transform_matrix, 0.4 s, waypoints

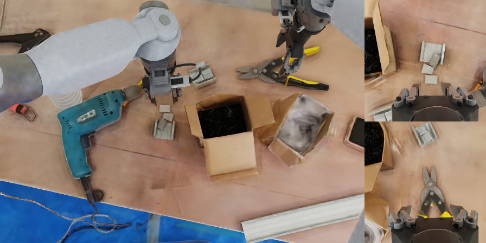R 567 -319 81, 1 12 -99, 100 -10 0, 82. L 499 -27 30, -8 -1 -100, 2 100 -1, 42. Camera 117 -39 992, 32 -3 -95, -8 -100 0
right matrix: 0.097 0.995 0.008 0.567 0.988 -0.097 0.124 -0.319 0.124 -0.004 -0.992 0.081; gripper: 0.082
left matrix: -0.996 0.023 -0.081 0.499 0.024 1.000 -0.010 -0.027 0.081 -0.012 -0.997 0.030; gripper: 0.042

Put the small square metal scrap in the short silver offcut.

right matrix: 0.098 0.995 0.008 0.567 0.987 -0.098 0.125 -0.319 0.125 -0.005 -0.992 0.081
left matrix: -0.996 0.022 -0.086 0.497 0.022 1.000 -0.005 -0.025 0.086 -0.007 -0.996 0.010; gripper: 0.043
